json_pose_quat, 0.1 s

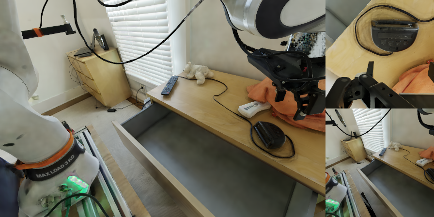R 565 -375 133, 12 -10 -99, 67 74 1, 79. Camera 122 -391 420, 44 65 -62, 76 -64 -13
{"arm": {"position": [0.565, -0.375, 0.133], "rotation": [0.073, 0.361, 0.929, -0.023], "gripper": 0.079}}

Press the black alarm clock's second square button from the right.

{"arm": {"position": [0.548, -0.366, 0.150], "rotation": [0.061, 0.369, 0.927, -0.029], "gripper": 0.089}}
